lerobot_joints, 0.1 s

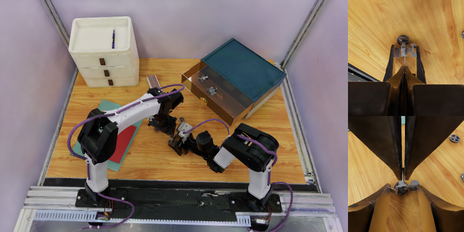R joints 49 109 25 69 -11 -4, 252 25 30, 48 84 -26, 87 -49 2, 45. L joints -41 110 87 -66 -2 -101, 259 38 80, 3 1 -100, 87 -50 2, 0. Camera -164 1 957, 51 2 -86, 3 -100 -1
{"right_j1.pos": 48.7, "right_j2.pos": 109.5, "right_j3.pos": 24.9, "right_j4.pos": 69.2, "right_j5.pos": -10.8, "right_j6.pos": -4.1, "right_grip.pos": 53, "left_j1.pos": -41.3, "left_j2.pos": 110.1, "left_j3.pos": 87.1, "left_j4.pos": -65.9, "left_j5.pos": -1.5, "left_j6.pos": -101.5, "left_grip.pos": 1}

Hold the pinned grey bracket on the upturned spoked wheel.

{"right_j1.pos": 48.7, "right_j2.pos": 109.5, "right_j3.pos": 24.9, "right_j4.pos": 69.1, "right_j5.pos": -10.8, "right_j6.pos": -4.1, "right_grip.pos": 46, "left_j1.pos": -41.3, "left_j2.pos": 110.4, "left_j3.pos": 86.5, "left_j4.pos": -65.6, "left_j5.pos": -1.5, "left_j6.pos": -101.5, "left_grip.pos": 0}
